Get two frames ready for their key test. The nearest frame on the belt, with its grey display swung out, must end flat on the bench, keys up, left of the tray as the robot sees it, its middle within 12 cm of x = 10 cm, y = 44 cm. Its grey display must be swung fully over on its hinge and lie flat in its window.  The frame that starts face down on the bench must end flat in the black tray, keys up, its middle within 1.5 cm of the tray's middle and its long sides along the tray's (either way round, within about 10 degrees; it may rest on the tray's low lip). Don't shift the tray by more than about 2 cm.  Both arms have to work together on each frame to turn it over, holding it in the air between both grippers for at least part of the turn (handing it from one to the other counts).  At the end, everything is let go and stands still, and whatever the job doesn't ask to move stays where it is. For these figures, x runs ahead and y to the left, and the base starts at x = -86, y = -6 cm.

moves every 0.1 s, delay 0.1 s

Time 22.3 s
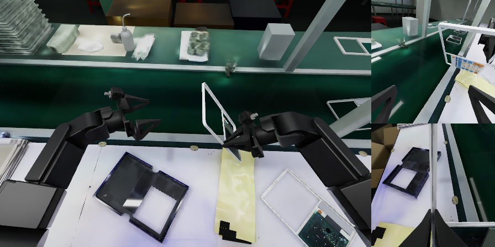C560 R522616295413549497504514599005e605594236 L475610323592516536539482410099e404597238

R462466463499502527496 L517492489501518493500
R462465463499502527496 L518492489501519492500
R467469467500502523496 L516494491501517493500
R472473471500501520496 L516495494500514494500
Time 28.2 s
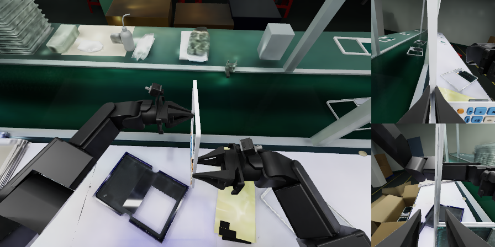C560 R501597274400499499499517599038e588605216 L503605317600500500500481402006e412594260

R522518529499501499516
R513523539500502498509
R504522538499502499505e498502533
R501513525e501500522
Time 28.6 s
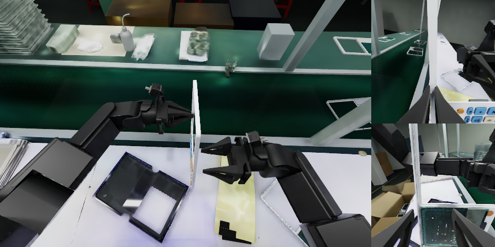C560 R507604285400499500500517599053e590604222 L503605317600500500500481402006e412594260

R500513518499500499509
R500513516500500499509
R500513521499501499506
R498507520e502498520
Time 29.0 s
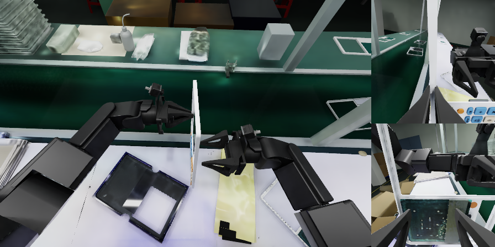C560 R507608291400499500500518598061e589605228 L503605317600500500500481402006e412594260

R499507517e506496518
R500507510
R503508509
R501508510
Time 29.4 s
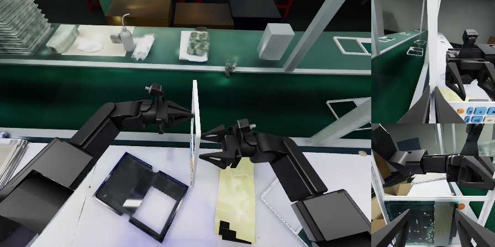C560 R506610293400499500500518598061e589604232 L503605317600500500500481402006e412594260

R500506511e508495515
R501505513e511493517
R501505505501498498500
R503504505
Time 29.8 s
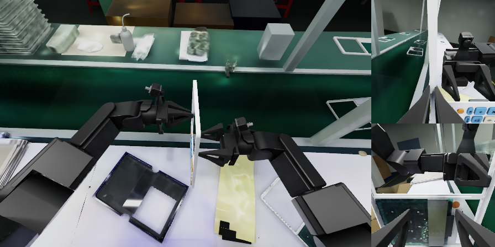C560 R506611296400499501501518598061e591603235 L503605317600500500500481402006e412594260

R501503503e504497505
R501502503e504497505
R502503502
R502500504
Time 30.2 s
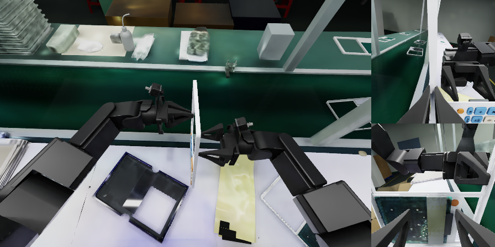C560 R506612296400499500500518598061e592602237 L503605317600500500500481402006e412594260

R501500503
R501500502
hold
hold
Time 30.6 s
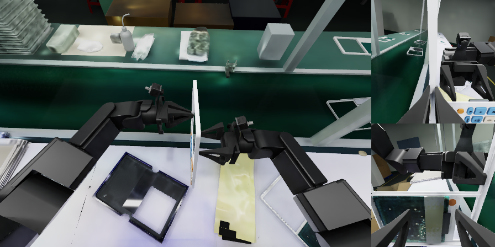C560 R507612297400499500500518598061e592602237 L503605317600500500500481402005e412594260

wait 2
R496500500
R494500501
R492499500
R491499501e504497507
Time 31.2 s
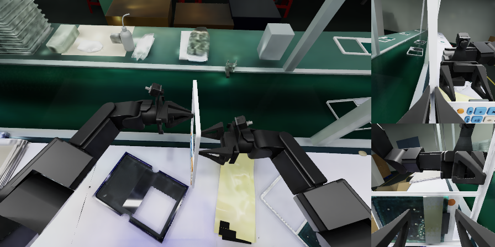C560 R505612298400499501501518598061e592602238 L503605317600500500500481402005e412594260

R490499500e504497508
R492500497
R498499499
R498499499
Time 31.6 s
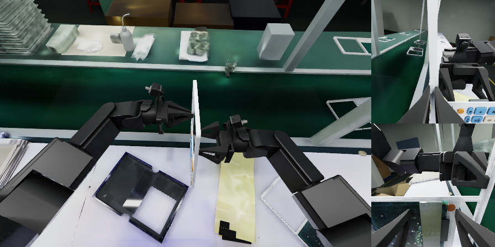C560 R503612298400499501501519598061e592601240 L503605317600500500500481402005e412594260

R498498499
R499498499
R499498499
R499499499
R499498499
R499499499
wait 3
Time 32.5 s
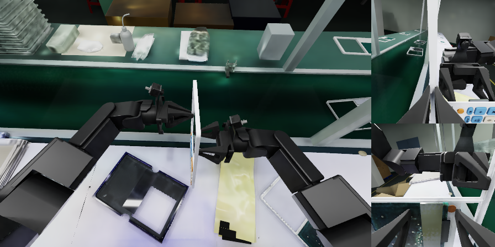C560 R503612298400499501500518598061e592601240 L503605317600500500500481402005e411594260

R499500500499500500460
R499500500499500500460
R500499500500500500460
R500500501500501500472
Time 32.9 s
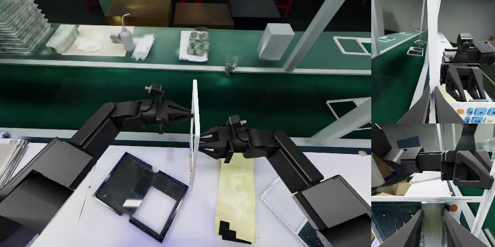C560 R503612297400500500500519598028e593601240 L503605317600500501501481402005e411594260

R500499500500500500472
R500500500500500500473
R502500500500494502490
R503500500500487503490
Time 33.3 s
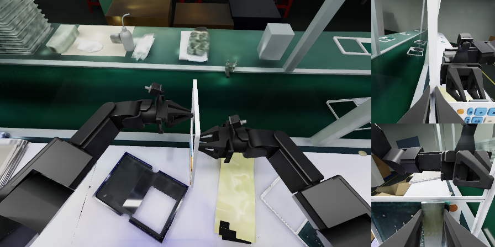C560 R503612297400498498497518598028e593600243 L503604316600500499499482402006e412594260

R504501505500484502490 L500502501
R503503505499485502490e501485543 L500503501
R504504505499485502490e497486540 L499504501
R503503503499484501490 L499503500
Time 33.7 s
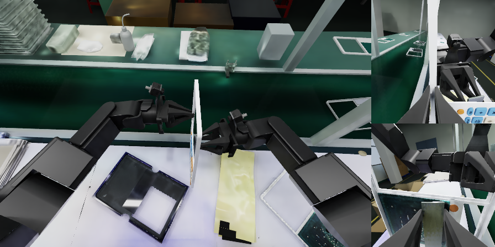C560 R505612297404495474474517595028e592597255 L504604316600499499499482402006e412594260

R501502504499492501517 L499503501
R499501503499498500516e501494512 L499502500
R498502501499500500515e501498504 L499502499
R500503499
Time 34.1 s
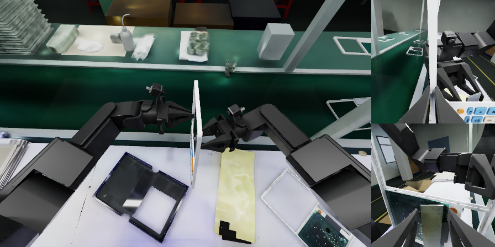C560 R504611297406494467466516593042e592593262 L504605317600500500500481402006e412594260

R501502501
R501503501
R501503501
R501503501499509498500
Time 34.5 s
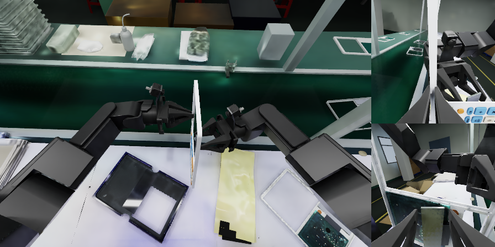C560 R505611298406493467466516593043e593593261 L504605317600500500500481402005e412594260

R501502500499517497500
R504503493499519498505e529500465
R505503490500517497500e527498465 L502500498
R503499490501515496500 L502500499
